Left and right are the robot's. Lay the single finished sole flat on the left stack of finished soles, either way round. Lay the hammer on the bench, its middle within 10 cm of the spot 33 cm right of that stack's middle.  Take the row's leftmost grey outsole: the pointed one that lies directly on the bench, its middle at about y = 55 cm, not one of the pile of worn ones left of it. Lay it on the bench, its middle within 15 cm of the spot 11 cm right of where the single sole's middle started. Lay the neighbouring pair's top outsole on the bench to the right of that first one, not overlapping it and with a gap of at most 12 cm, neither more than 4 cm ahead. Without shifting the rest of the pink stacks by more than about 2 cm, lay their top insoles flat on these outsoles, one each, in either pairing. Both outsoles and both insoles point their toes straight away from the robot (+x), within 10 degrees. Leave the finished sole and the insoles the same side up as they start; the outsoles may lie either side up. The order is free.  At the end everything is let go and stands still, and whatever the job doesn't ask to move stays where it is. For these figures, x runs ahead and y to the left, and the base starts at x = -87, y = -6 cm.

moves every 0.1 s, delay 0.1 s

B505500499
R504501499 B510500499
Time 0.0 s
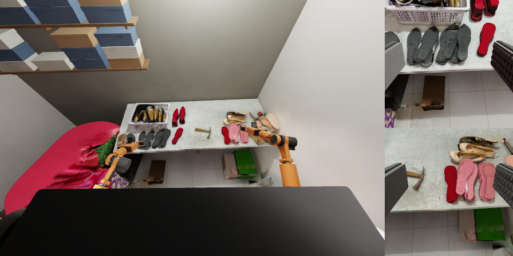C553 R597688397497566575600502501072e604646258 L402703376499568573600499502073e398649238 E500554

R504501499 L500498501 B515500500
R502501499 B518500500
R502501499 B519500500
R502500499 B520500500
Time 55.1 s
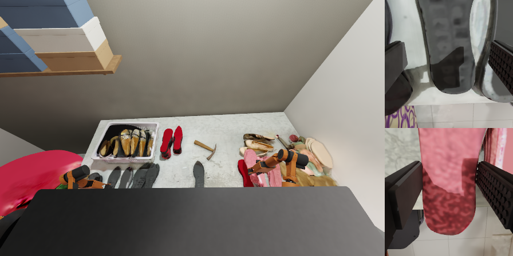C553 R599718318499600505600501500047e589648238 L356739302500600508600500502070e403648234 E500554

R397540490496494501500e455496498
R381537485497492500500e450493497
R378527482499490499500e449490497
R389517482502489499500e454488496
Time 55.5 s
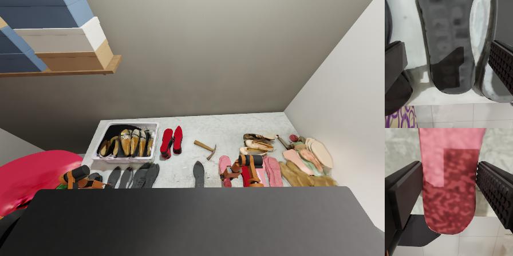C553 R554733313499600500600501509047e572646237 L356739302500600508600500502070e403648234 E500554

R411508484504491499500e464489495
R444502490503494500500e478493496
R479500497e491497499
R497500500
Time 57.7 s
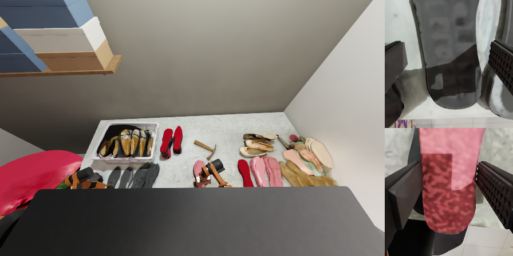C553 R518742307500600504598499520047e563644243 L356747302500600508600500503070e402648236 E500554

R497504500e510503509 L499505501
R498503500 L500504500
hold
hold
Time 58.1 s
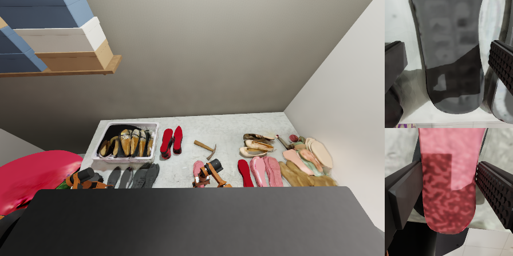C553 R517743307500600504598499520047e565645245 L356748303500600508600500503070e402648236 E500554

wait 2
R500503500 L500503502500497500500
R500506500 L500506504500495500500
R500507500 L500509503
R500506500 L500513501
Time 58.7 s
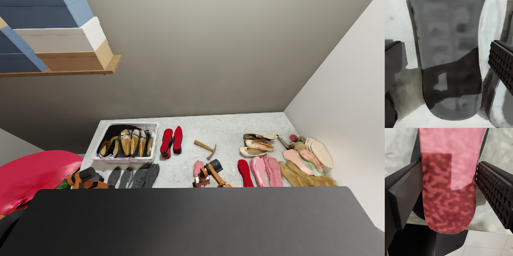C553 R517745307500600504598499520047e565645246 L356750304500600508600500507070e402648238 E500554

R500504500e507502506 L500510500
R500502500500499500516e507502506 L500503500500500500494
R501501501500499500516 L500500500500500500494
R500500500500500500513 L500500500500500500494
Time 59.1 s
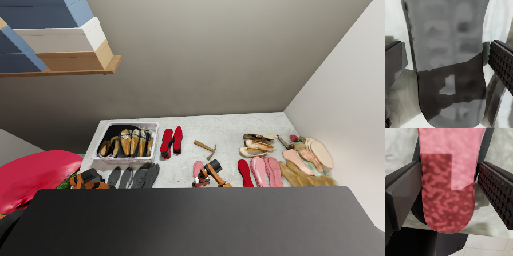C553 R516746308500600505598499520054e566645247 L356753303500600508600500508068e402648238 E500554

L500501500500500500489
L500501500500500500489
L500500500500500500489
L500500500500500500489
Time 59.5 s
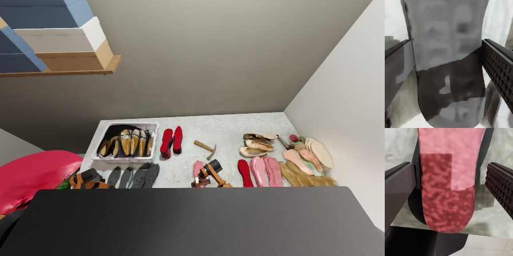C553 R516746308500600505598499520062e566645247 L356753303500600508600500508057e402648238 E500554

L500500500500500500494
L500500500500500500494
R500486500 L500480500500500500494
R500471500 L500459500500500500504
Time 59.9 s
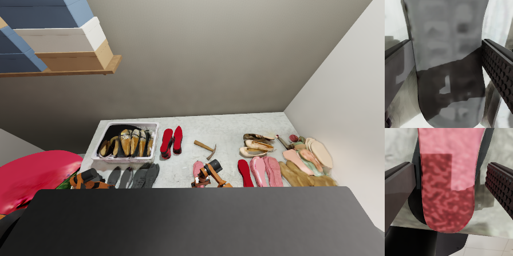C553 R516745308500600505598499520062e567645247 L356751303500600508600500508057e403648238 E500554

R513461501 L509453490500505500500
R524454504 L516452482500510500500
R534460505e528507500 L518462478500510500500
R539467507e532507503 L517469478500510500500
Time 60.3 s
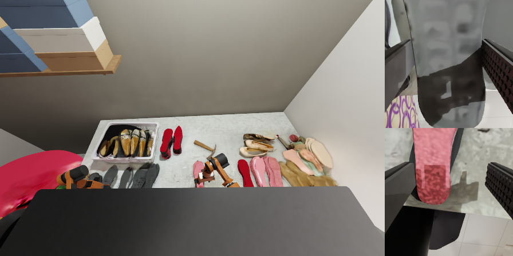C553 R523728309500600505598499520062e571646245 L360731299500600508600500499057e406648231 E500554

R525483505 L510484487499506500500
R506497502 L502496497
hold
hold
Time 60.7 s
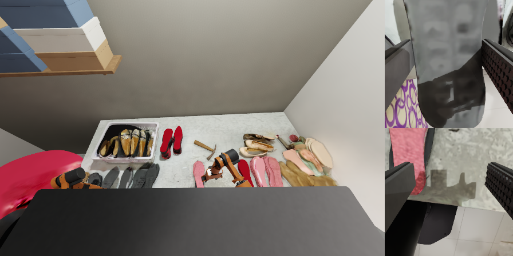C553 R532721311500600505598499520062e578648246 L364725295501600508600500491057e408648226 E500554

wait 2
R504501501e501501499
R516505505499501500500e505501500
R531510510498503500500e510501501
R547513515498505499500e515501502
R561516517497506499500e519501503
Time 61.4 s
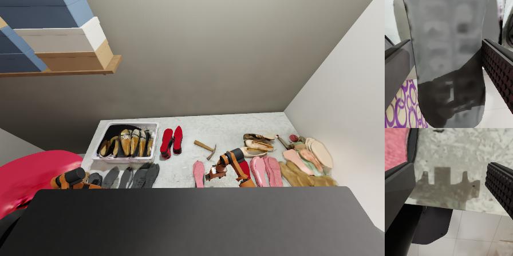C553 R541724314500600503598499518062e581648246 L364725295501600508600500491057e408648226 E500554

R573517517497507500500e522501503
R584516517498509500500e526501502
R592515514498509500500e528500503
R598512511499509501500e530499504
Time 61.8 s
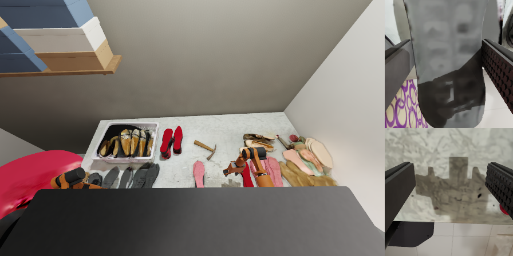C553 R574731321500600499600500508062e591648247 L364725295501600508600500491057e408648226 E500554

R601508507500510500500e532498502
R602504502501510500500e533497502
R599499499503509500500e532496501
R594496496503508499500e531495500
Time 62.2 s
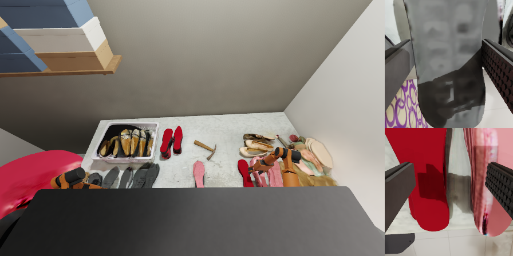C553 R616734324499600500600501495062e604647248 L364725295501600508600500491057e408648226 E500554

R583494493503508499500e528494501
R572493492504507499500e524495500
R559493492503505500500e519495500
R543493494502504500500e515496501
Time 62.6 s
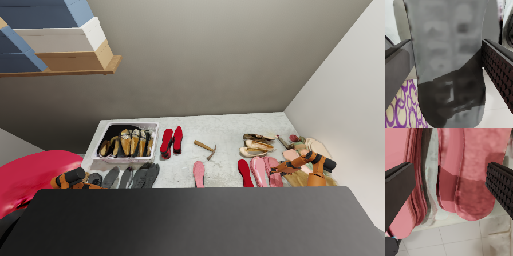C553 R650732321500600505599501485062e615645248 L364725295501600508600500491057e408648226 E500554

R524496497e508498499
R509499499e502500498
hold
hold
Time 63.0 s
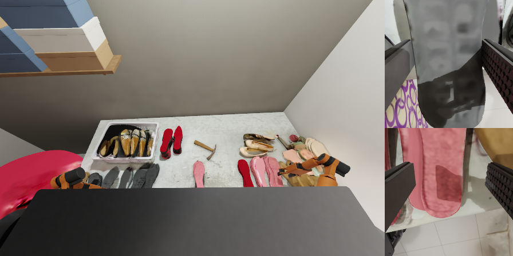C553 R660730319500600506598501482062e619644249 L364725295501600508600500491057e408648226 E500554

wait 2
L502502500e501500498
L509503500499500501500e501500495
L518504501498501502500e502500492
L528506501498501502500e503500489
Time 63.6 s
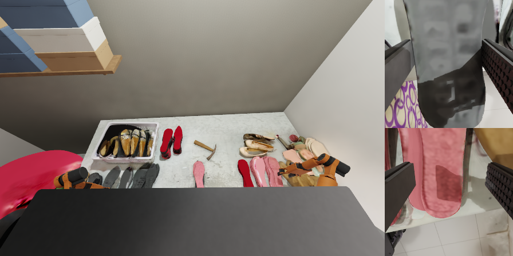C553 R660730319500600506598501482062e619644249 L366726296500600507600501491057e408648225 E500554

L536507501498501503500e503499486
L545507500498502503500e504499485
L554505501499503502500e505499484
L558502500501502501500e506498483
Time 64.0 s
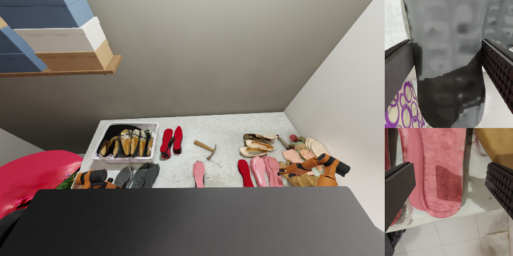C553 R660730319500600506598501482062e619644249 L383728297495600504599505490057e410647219 E500554

L564500499503501500500e507498482
L566498497503501499500e508497483
L564495495503501497500e508497485
L559492494504500496500e507497485
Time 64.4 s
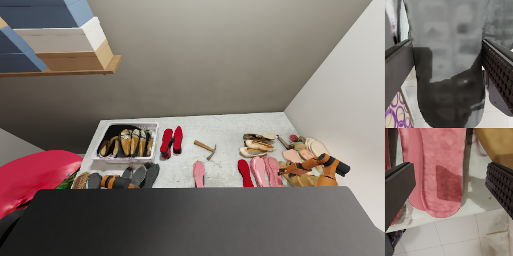C553 R660730319500600506598501482062e619644249 L411728296496600508599505490057e413646212 E500554

L550492494504499497500e506497487
L538493495502500497500e505498492
L523495497501500498500e503499496
L508499499e501500497
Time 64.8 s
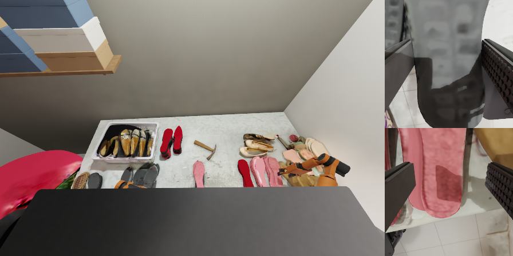C553 R660730319500600506598501482062e619644249 L430724294501599513600500491057e415645207 E500554

hold
hold
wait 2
L506502502e500501503
L523507507500500498500e502504512
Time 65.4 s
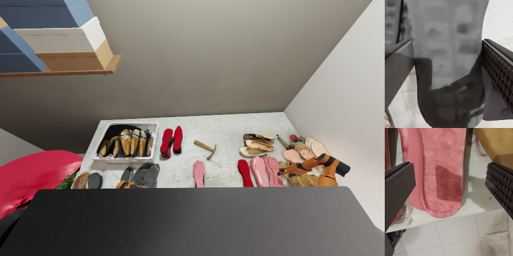C553 R660730319500600506598501482062e619644249 L431724294501599513600501492057e415645208 E500554

L543513513499499495500e504507523
L559517519498499494500e506509536
L568519521498499495500e508509545
L570518520498499497500e509507550
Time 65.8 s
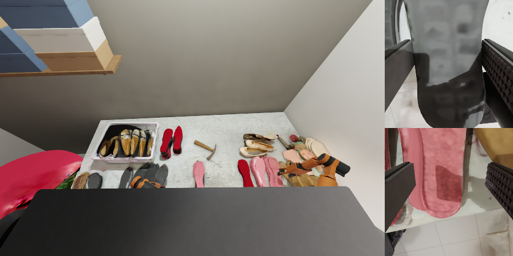C553 R660730319500600506598501482062e619644249 L451731300507599511600494494057e417648219 E500554

L565517518498499499500e510505554
L554518515498499501500e510501553
L540517516499499504500e510498552
L527516514501498505500e509496546
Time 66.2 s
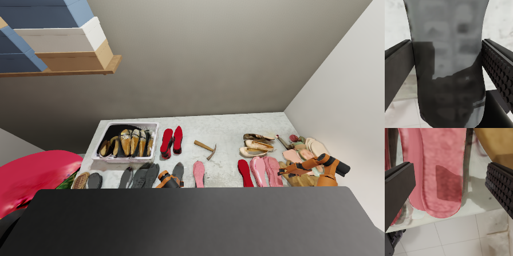C553 R660730319500600506598501482062e619644249 L477739306507599508600493498057e421649240 E500554

L516513514502498505500e507495538
L508510513501499505500e506495530
L503506509501499503500e504496518
L501501504e501499506
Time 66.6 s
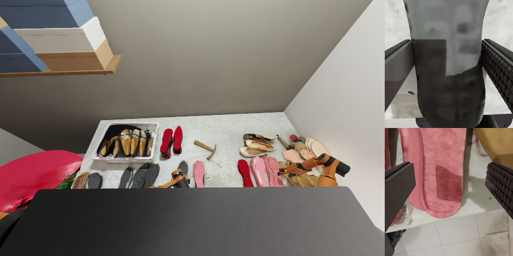C553 R660730319500600506598501482062e619644249 L483744311500599510600500501057e424648255 E500554

hold
hold
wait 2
R498505499501500500505 L502503500
R498509498501501500505 L504505500
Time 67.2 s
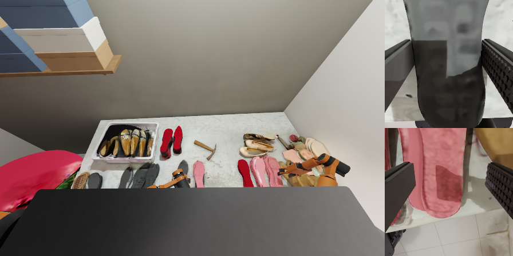C553 R660731320501600507598501482062e619644249 L484744312499599510600500501057e424647256 E500554

R498510497 L504505501500499500500
R498509497500501500500 L504504501
R498508498 L504503500
R498508498500501500500 L504503501
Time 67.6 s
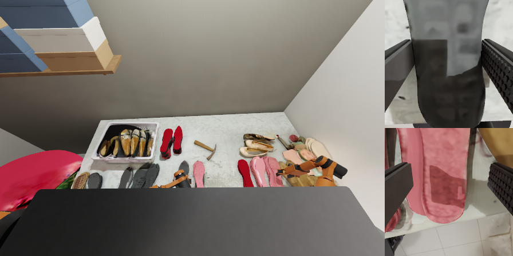C553 R659734319500600507598501481065e618644248 L485746312499599510600500502057e426647256 E500554

R498506499 L502503501
R498505499 L502502500500499500500
R499505499500501500500 L502502500
R499505498 L502503501
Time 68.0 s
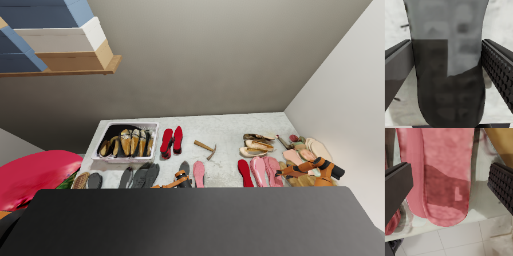C553 R658737319500600507598501480065e617644247 L486747311499599510600500502057e427646257 E500554

R499505498 L502503501
R499505499500501500500 L502502501
R499504499 L502502500
R499505499 L502502500
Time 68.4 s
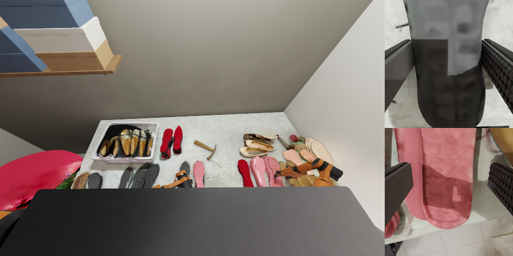C553 R658739318501600507598501479065e617645247 L487748312499599510600500503057e428646257 E500554

R499505499 L502502501500499500500
R499504499500501500500 L502502501
R499504499 L502502500
R499505499 L502502500
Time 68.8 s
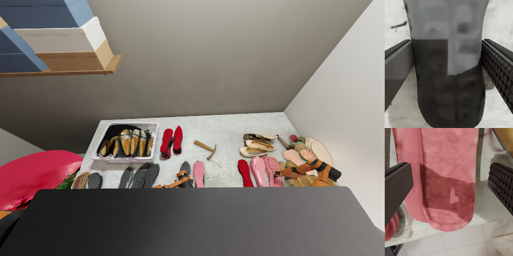C553 R657740318501600507598501478065e616645247 L488749312499599510600500503057e429646258 E500554

R499505499 L501502500
R499504499500501500500 L501502501
R499502499
hold
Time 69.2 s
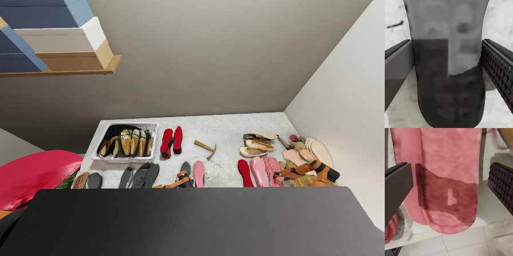C553 R657742317501600507597501477065e616645247 L489750312499599510600501503057e430646258 E500554

hold
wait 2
R500506499 L500506500
R501512498 L500512500
R500508499 L500508499
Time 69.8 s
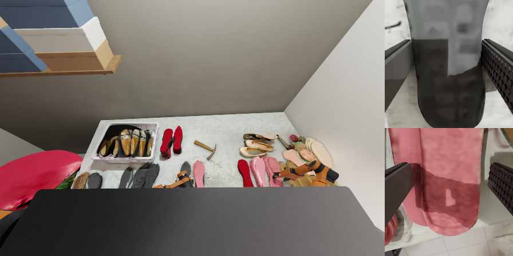C553 R657744317501600507597501476065e616645247 L489752312499599510600500503057e431645258 E500554

R500502500500500500494 L500502500500499500515
R500501500500500500494 L500500500500499500515
R500501500500500500489 L500500500500500500513
R500500500500500500489 L500501500500500500505
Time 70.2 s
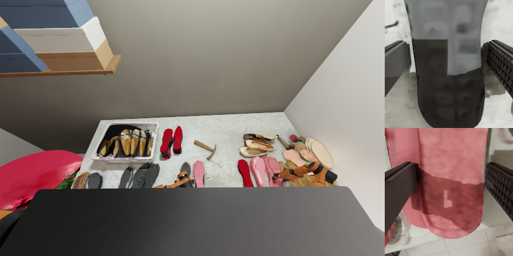C553 R657746316500600507597501476059e616645247 L489753312499599510600500504069e431645259 E500554

R500500500500500500489
R500500500500500499489
R500500500500500500494
R500501500500500500494
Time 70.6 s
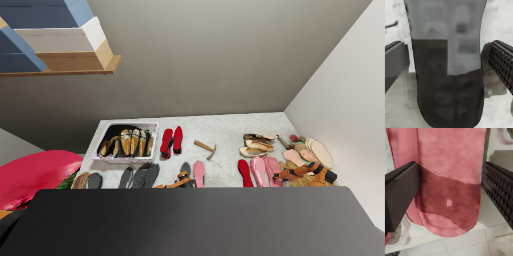C553 R657745316501600507597501476053e616645247 L489753312499599510600500504070e431645259 E500554

R500485500500500500494 L500488500
R500470500500500500504 L500475500
R488461500499497500500 L487464498
R476454500500494500500 L476455498501501500500
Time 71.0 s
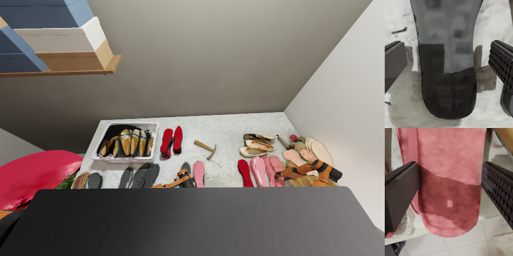C553 R656737317501600507597501477053e615645245 L488744313499599511600500505070e428646257 E500554

R464460500500494500500 L464460498
R457467500500494500500 L456468497501502500500
R453471499500493500500 L453472496e468505481
R454470499500493500500 L453470497e472504480
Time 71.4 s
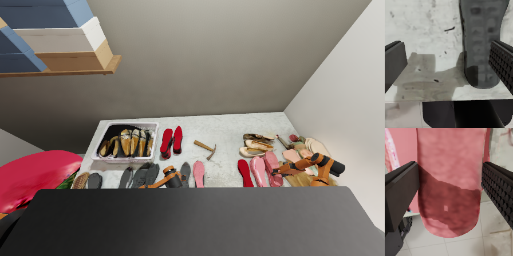C553 R641720317500600507599501487053e608647242 L473728312500599513600500502070e414649252 E500554

R454469500500494500500 L454470496501500500500
R454469501500494500500 L453471497501501500500
R456470501500494500500 L454471497500502500500
R458470500500494500500 L454470498501501500500
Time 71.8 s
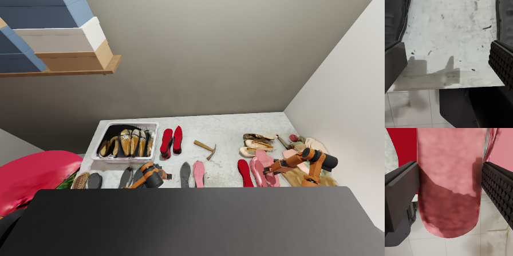C553 R621707316499600507600501496053e601648240 L453714311500599514600500501070e401649246 E500554

R476482501501496500500 L474483498e485499493
R494497500 L493497499e500501496
hold
hold
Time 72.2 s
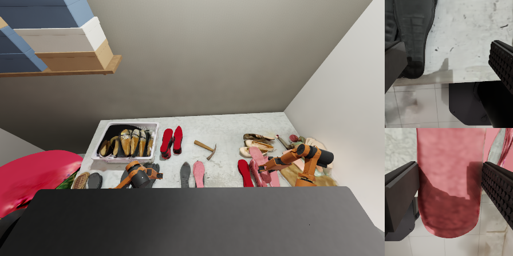C553 R612700316499600507600501501053e597648242 L443708310500599514600500500070e394649244 E500554

hold
R495503501e497500501
R480511505499502502500e491500503
R461521509498503504500e484500506
R442529511497503504500e476500506
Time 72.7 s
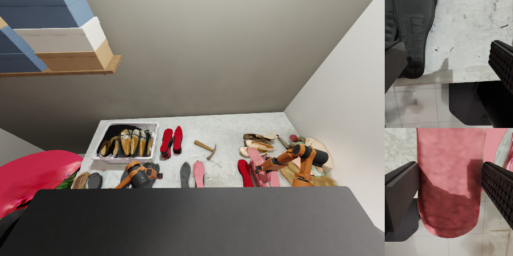C553 R606704317497600506600503499053e594648242 L443708310500599514600500500070e394649244 E500554

R425534512496504505500e470499508
R411537510496504505500e465497509
R401536506496503504500e462495508
R395533501497502503500e460493508
